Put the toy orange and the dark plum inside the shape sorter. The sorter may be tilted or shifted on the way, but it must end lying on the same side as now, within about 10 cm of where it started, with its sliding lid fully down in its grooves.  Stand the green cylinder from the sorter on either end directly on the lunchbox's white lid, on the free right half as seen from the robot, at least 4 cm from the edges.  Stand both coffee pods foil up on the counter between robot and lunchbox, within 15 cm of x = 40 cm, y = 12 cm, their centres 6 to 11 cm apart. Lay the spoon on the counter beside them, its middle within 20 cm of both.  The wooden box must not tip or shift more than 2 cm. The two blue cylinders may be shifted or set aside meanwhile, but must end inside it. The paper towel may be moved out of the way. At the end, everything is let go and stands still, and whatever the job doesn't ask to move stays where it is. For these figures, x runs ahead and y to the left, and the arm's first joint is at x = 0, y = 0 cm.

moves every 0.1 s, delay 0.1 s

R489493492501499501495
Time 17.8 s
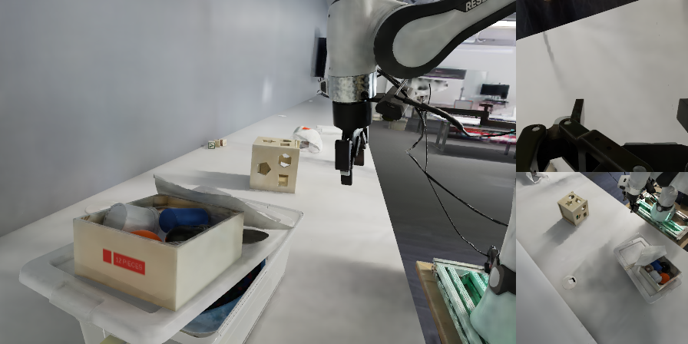C517 R550549417522596516451525417088e639442361

R478487484502499501495
R477486484
R472483479501500501494
R470481476501500500494
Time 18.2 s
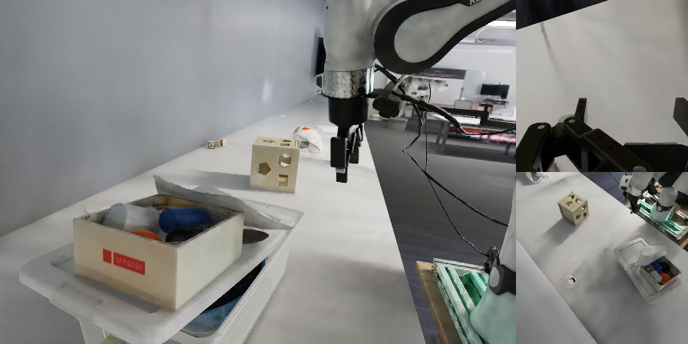C517 R545546413520596519453526416082e638442362

R467478473501500500500
R474482478
R473482477501501499494
R472482475501501500494
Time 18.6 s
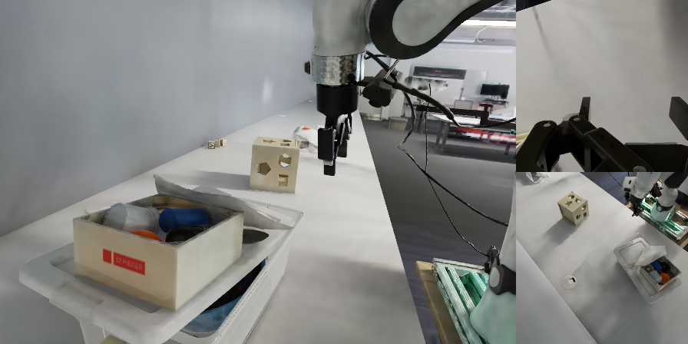C517 R536540407518596522454527416076e636441362

R468480471
R475484476500501499500
R475484474501501499494
R474484472501500500494
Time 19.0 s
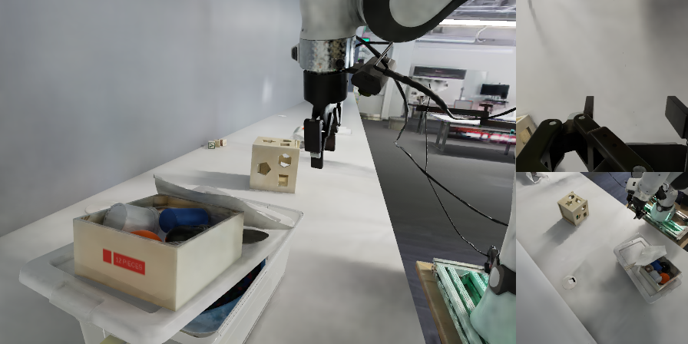C517 R528535401516596524455528416069e632441363

R471483467502500500500
R478486473
R478487471502501500495
R477487469502500500495
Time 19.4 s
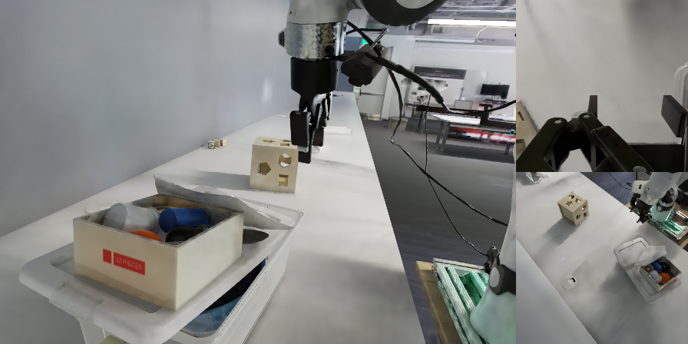C517 R520531393513596526456529415063e628440363

R475486464503500500500
R481488471
R481489470503500500495
R480489469504499501495
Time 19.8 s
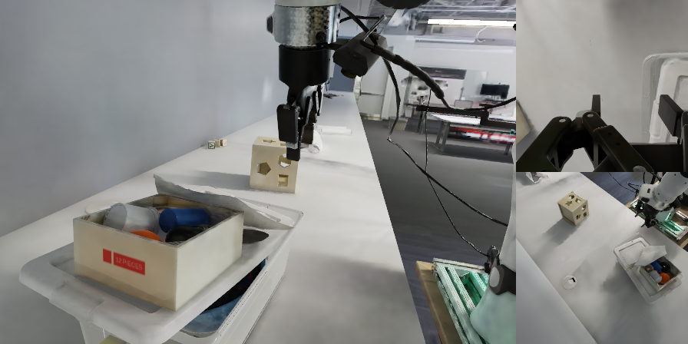C517 R513528383511595528457530415058e624440363

R478489464505499501500
R484491472504500500500
R485492470505500500500
R484493468505499501500
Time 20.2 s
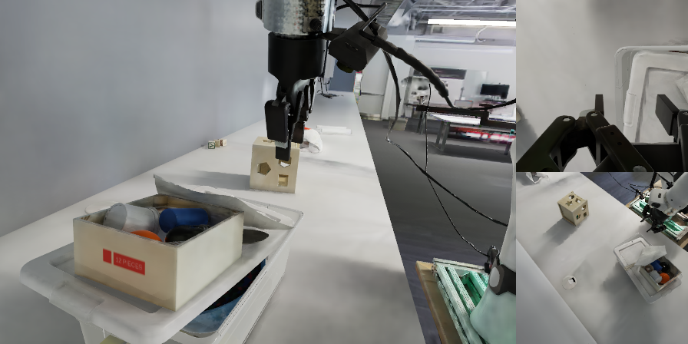C517 R508526373507595532458532415054e621440363

R482492462506499501500
R487494470505499500500
R487494468505499501493
R486495466505499501493
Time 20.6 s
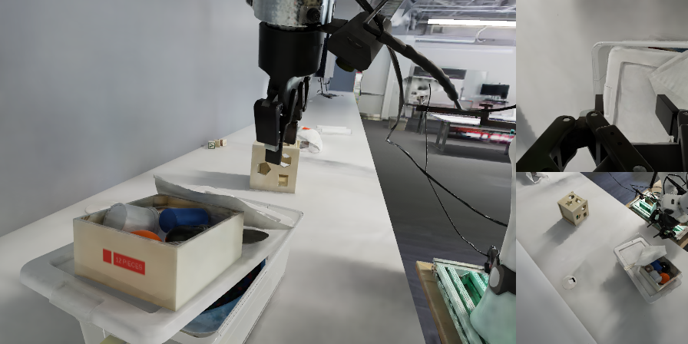C517 R503525363504593536460534415052e616440363

R485494461506499502495
R488495469505500501500
R487495467505500501500
R486495466505499501500
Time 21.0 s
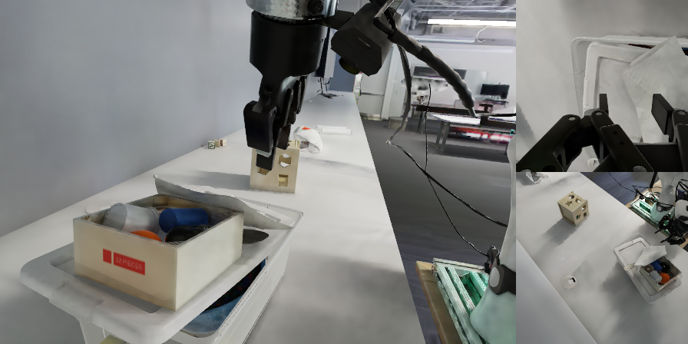C517 R500524352500592540461537416047e612440363

R485495463505499501500
R487496469504499501500
R488497472504500501492
R489497477503500501492
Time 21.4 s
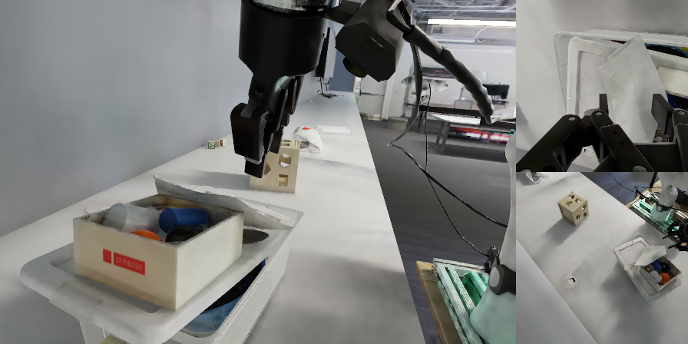C517 R496523342497590543462539416045e606441363

R491497479503500501495
R492496481503501500500
R494496485503501500500
R494496487
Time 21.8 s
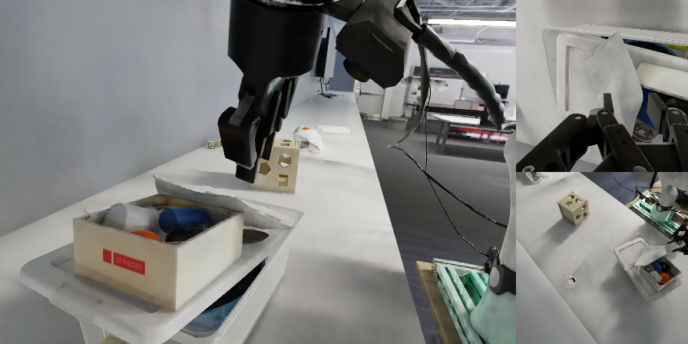C517 R494523336495589545463540416039e601442363

R495497489
R495497490502501500500
R496497491
R496497491503501500500
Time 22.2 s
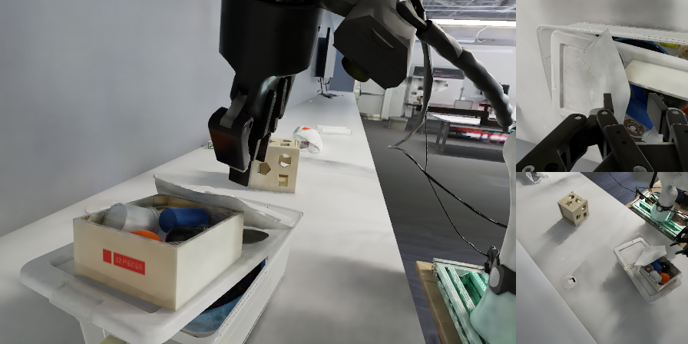C517 R493523333494589545463541416039e598443363

R498497493
R499498496
R499498498
R500497500
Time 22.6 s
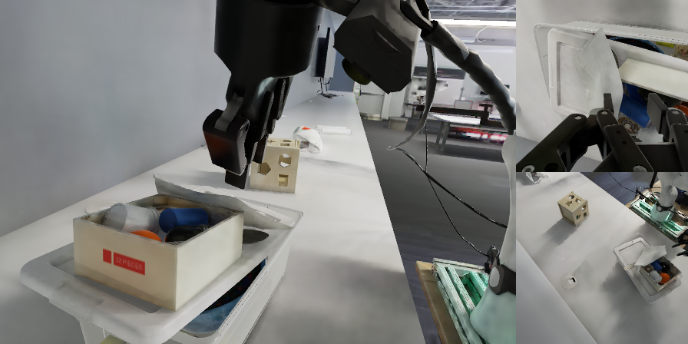C517 R492523331494588546463541417039e596444363

R500497500
R500497500
R500498499
hold
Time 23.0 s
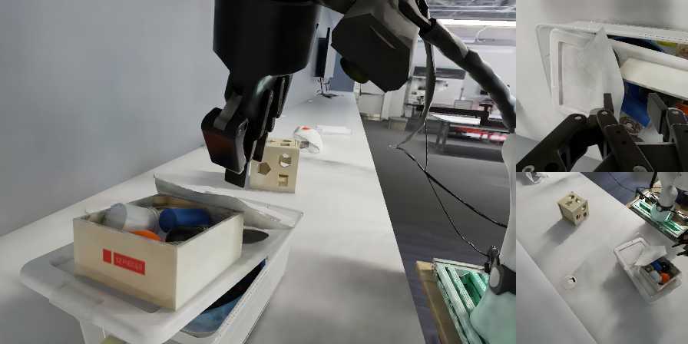C517 R492522331495588547463542417039e596444363

hold
hold
hold
hold
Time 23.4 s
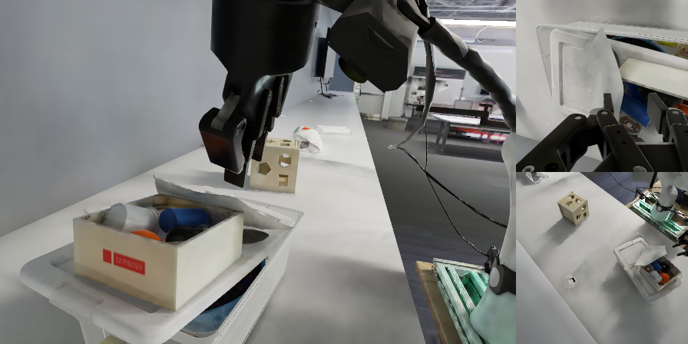C517 R492522331495588548462543418039e595444363

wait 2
R503506504503502496500
R506512507507504491500
R508520509510506485500
R507527508512508482500
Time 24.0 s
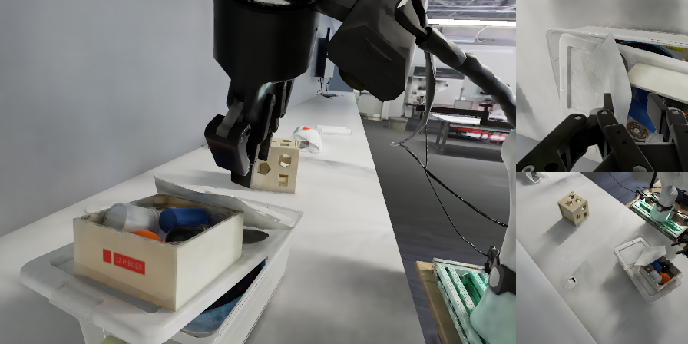C517 R495523334503584554463551422039e590446362

R505532508512509480500
R503533507512509480500
R502532510508508484500
R502528511505506489500
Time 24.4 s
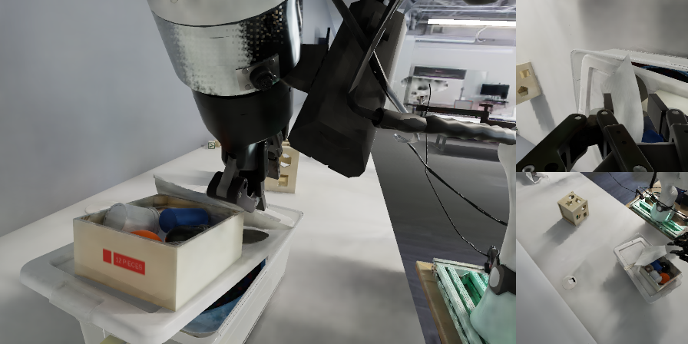C517 R498532337523574564469568433039e577453361

R503521511503504494500
R503511509501502497500
R503506508
R504505508
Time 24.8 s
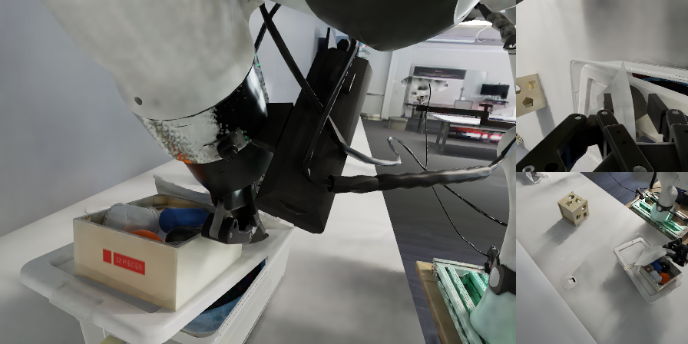C517 R499538340529571564470571436039e570458361

R505507509
R506509511
R506510512
R505510512
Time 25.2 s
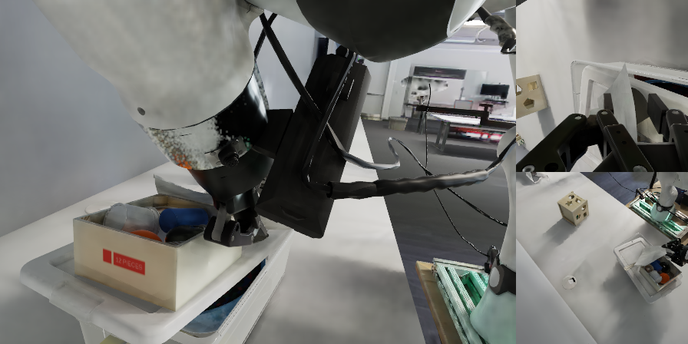C517 R500540341531569565471572437039e570458362

R505510512
R503508510
R503506508
R502504506
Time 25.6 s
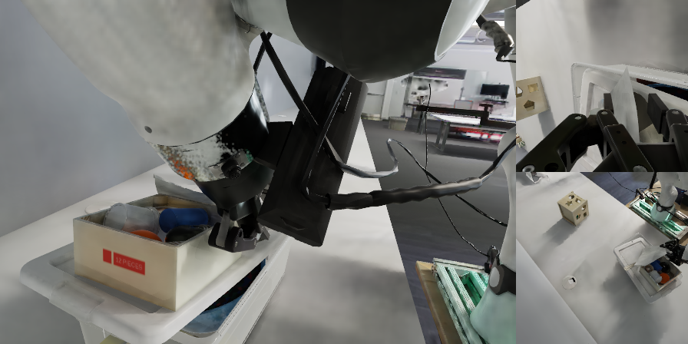C517 R500542343531569565471572437039e570457362

R502502505498499502500
R502502505498499502500
R502502505498499502500
R502502505
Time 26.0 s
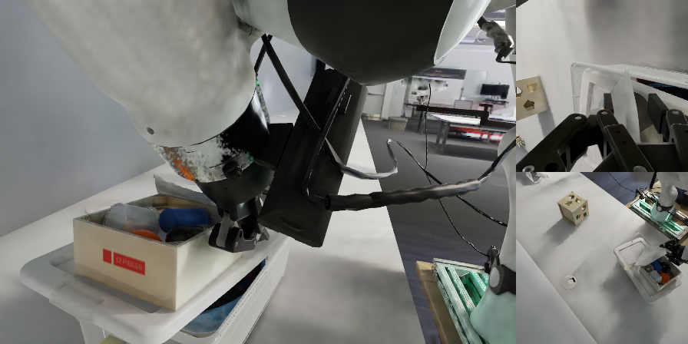C517 R500542343530569565471572437039e571457362

R503502503
R503501501
R502501499
hold
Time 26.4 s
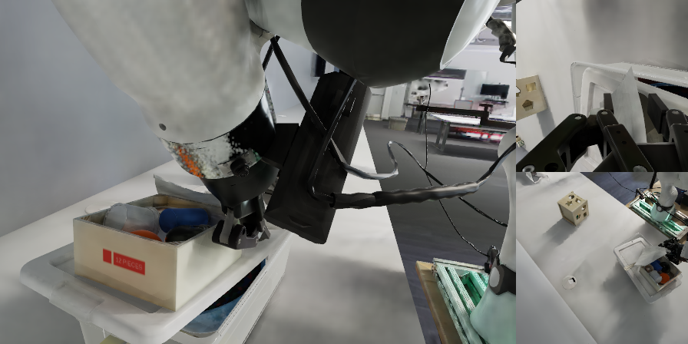C517 R501542345529570565469571437039e573455363

hold
hold
hold
hold
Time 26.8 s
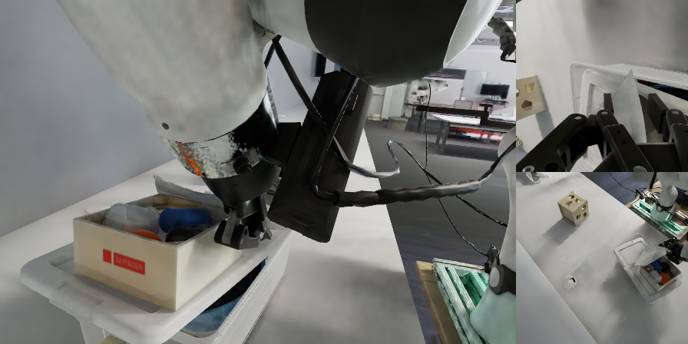C517 R501542344529571565470571436039e573455363

R499500499500500500461
R499500499500500500461
R499500499500500500464
R499500499500500500475
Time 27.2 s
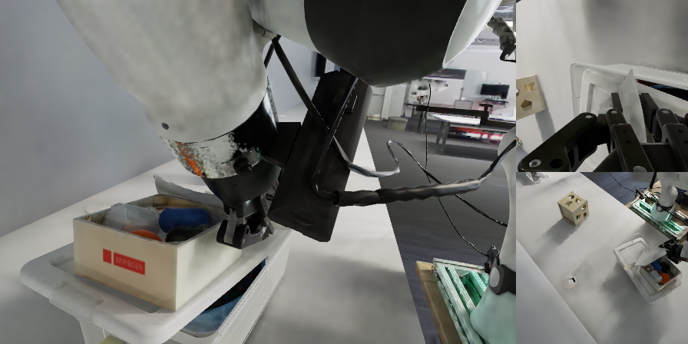C517 R501542344529571565471571436015e573455363

R499500499500500500485
R499500499500500500493
R499485500500500500494
R500470501500500500495
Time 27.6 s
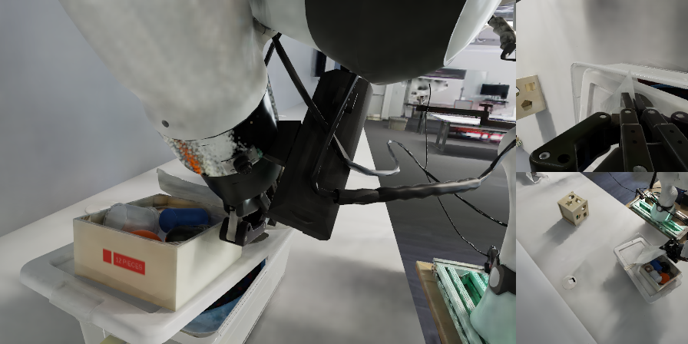C517 R501541344529571564470571436004e574455363

R500453507500500499495
R503439513
R503447526
R502462538
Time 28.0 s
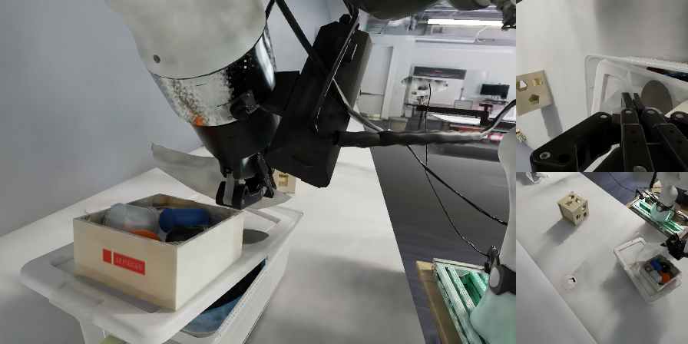C517 R499529347528572564471570435004e577453363

R502476547501500499496
R503488552
R503496552
R502500552
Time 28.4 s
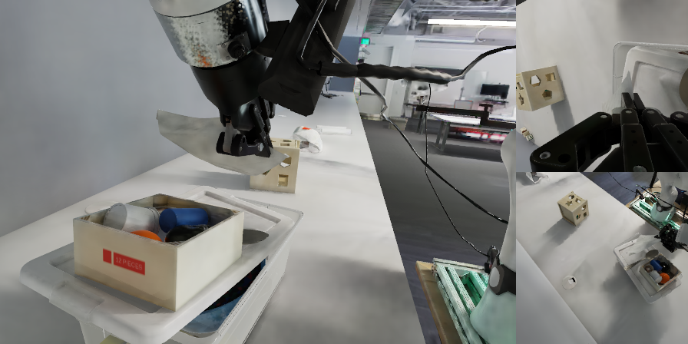C517 R498523360530572563471570434004e581450366

R503500539
R502499540502497501496
R501498542502497501496
R500498549503497501496
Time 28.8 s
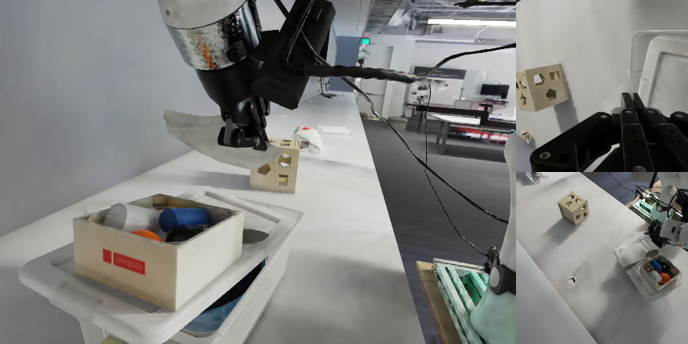C517 R497524372530572562471569433004e585448369

R501497541503497501496
R500498542503497501496
R500498543503497501496
R499498548503496501496
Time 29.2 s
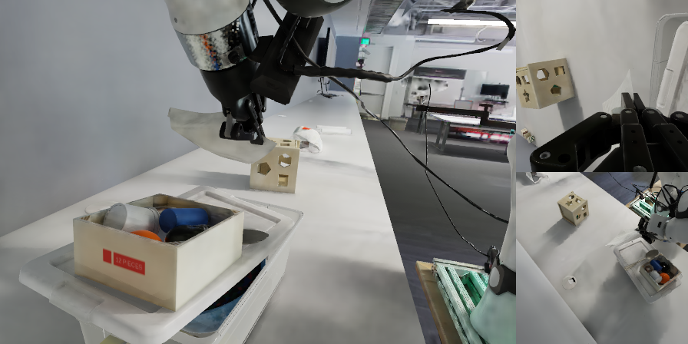C517 R496524384529573562472569433004e588446370

R500497539503497501496
R500497541503497501496
R499497542503497501496
R499498547503497501496
